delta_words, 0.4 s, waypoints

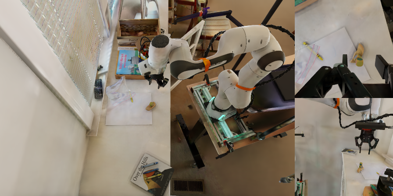R 38 904 548, -3 100 2, 89 3 -46, 50. Camera 1080, 0 89 46, 100 0 0

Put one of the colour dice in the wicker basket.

R left 16 down 52 near 57 tipnear 1 cw 4 tipright 1 close 1
